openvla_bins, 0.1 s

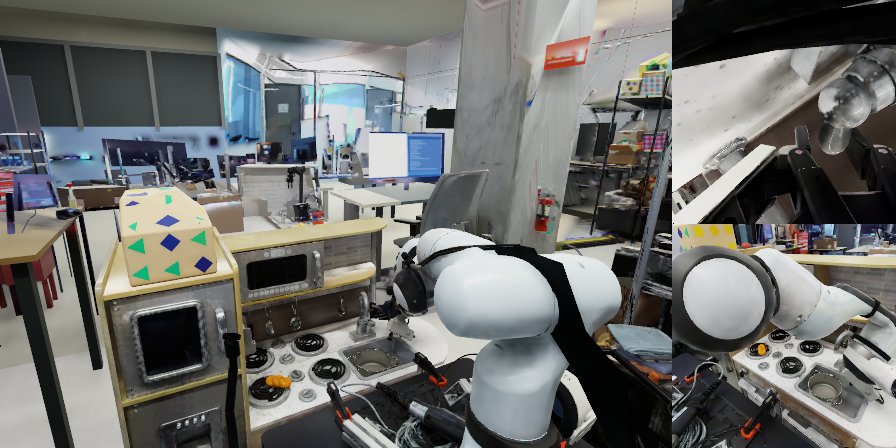R 117 357 1431, -71 33 62, -70 -46 -55, 30. Camera 769, 0 -97 -26

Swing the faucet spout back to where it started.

128 128 128 128 128 128 118
